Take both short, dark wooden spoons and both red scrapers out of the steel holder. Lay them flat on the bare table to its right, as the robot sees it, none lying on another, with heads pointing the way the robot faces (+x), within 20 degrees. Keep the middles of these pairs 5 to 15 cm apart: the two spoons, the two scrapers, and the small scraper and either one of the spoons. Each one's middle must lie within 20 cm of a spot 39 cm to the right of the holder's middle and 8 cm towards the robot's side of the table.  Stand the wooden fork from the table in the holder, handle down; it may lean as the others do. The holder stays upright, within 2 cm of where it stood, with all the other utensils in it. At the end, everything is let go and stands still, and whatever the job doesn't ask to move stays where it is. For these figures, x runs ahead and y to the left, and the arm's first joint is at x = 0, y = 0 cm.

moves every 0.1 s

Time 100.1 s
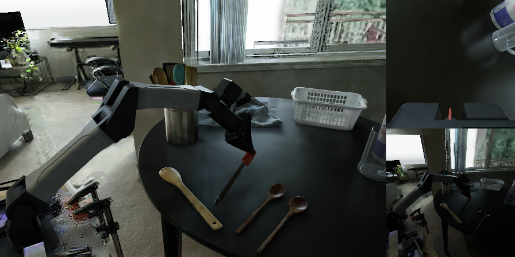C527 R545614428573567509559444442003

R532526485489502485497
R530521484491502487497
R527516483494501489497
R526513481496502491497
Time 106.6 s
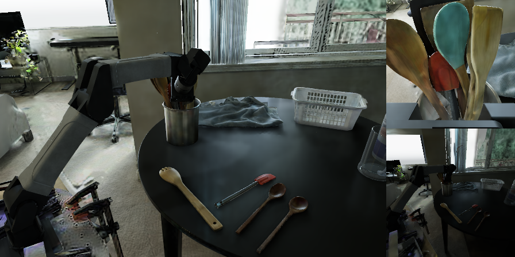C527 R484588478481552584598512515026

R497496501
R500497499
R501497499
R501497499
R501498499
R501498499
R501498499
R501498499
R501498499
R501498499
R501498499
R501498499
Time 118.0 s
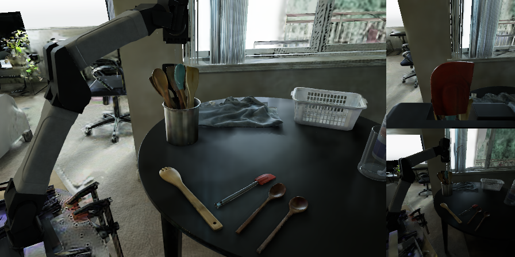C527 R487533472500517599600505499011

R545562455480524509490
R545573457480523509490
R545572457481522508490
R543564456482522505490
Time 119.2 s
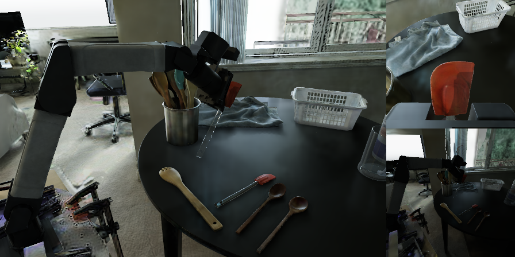C527 R520577431549559564577506436011

R542586468484517508490
R540587482487513507490
R535582500491508505490
R533569511495505502490
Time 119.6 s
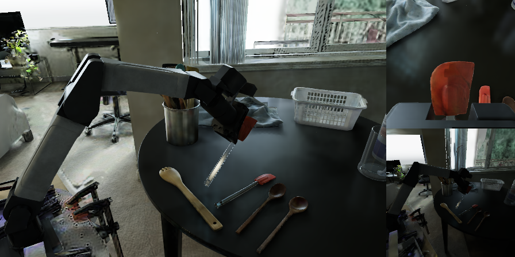C527 R529601424550570550568503427011

R529556514498503499490
R525549516499502498490
R516551513
R512555510
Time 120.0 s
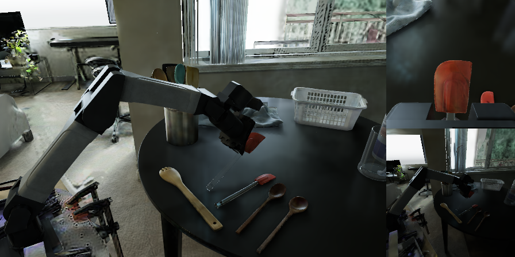C527 R535612427553569550567502426011

R508554506
R504555503
R502548501498500502490
R499542501497500503490
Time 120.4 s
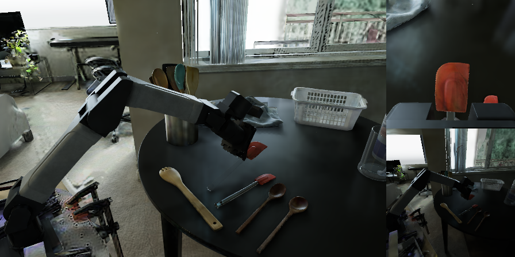C527 R537617429555567551567501426011

R498537500497500504530
R497535500497500504530
R497535499496500504527
R495536499496500505506
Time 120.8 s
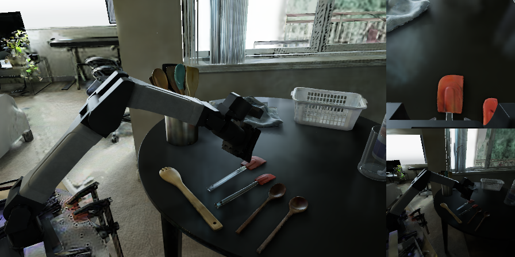C527 R538619429556566551567501426041

R494534498496501506500
R493525498497500505500
R496511499498500502500
hold
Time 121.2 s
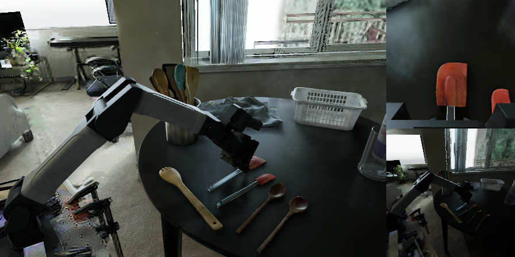C527 R536628428552570548566502425041

R500495500
R500495501
R500495501
R500495501
R500495501
R500495500
R500495500
R500495500
R500495500
R500495500
R500495500
R500496501
R500496500
R500496500
R500496500
R500496500
R500496500
R500496500
R500496500
R500496500
R500496500
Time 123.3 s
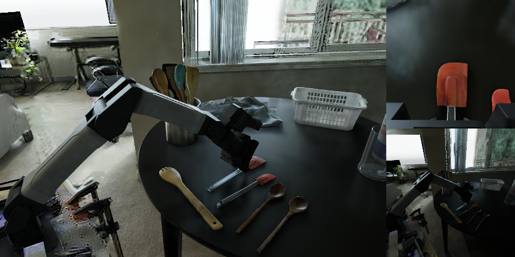C527 R536628428552570548567502425041

R501496500
R501497500
R501497500
R502497500
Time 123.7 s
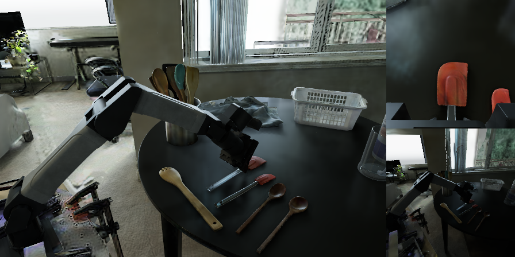C527 R536627428552570548567502425041

R501498500
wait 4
R501495500
R501489500
R501476500
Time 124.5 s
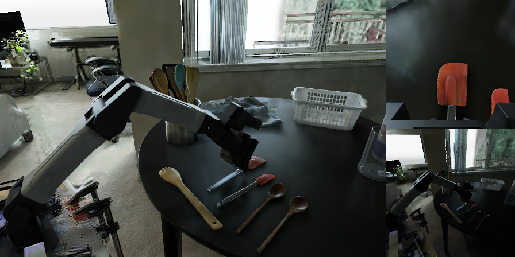C527 R536626428552570548567502425041

R500465499
R495456496498494500500
R490451494496489499500
R483465490493482500500
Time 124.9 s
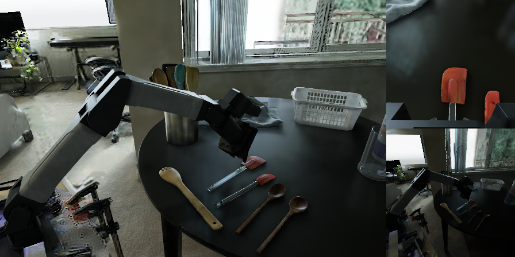C527 R534615428550571549571499429041

R476482488491477502500
R472499486488474503500
R470509484487473505500
R470509482487473504500
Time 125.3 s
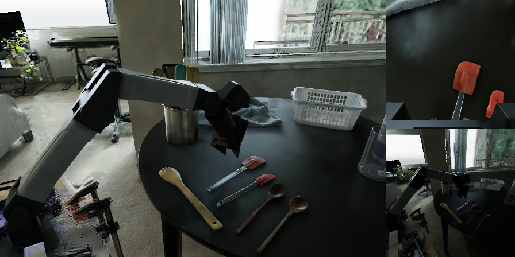C527 R527612426539576552584494446041

R471505481488473503500
R472500481489473502500
R471499481489473502500
R470501480489473503500
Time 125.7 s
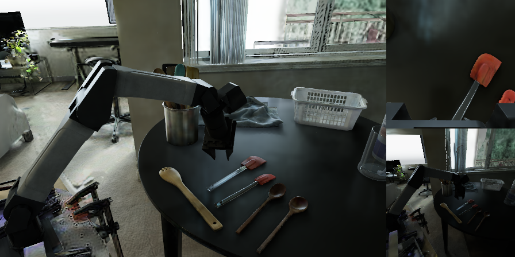C527 R518612421522584550596491474041

R469504479488473503500
R467506479488473504500
R465507479488473504500
R465506480488472504500
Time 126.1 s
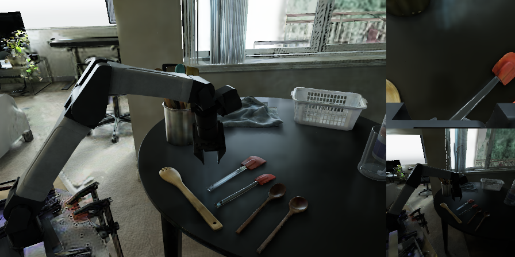C527 R510613416510589545600491497041

R466506479488472503500
R466505480488472502500
R465505480487472502500
R467504482488474502500
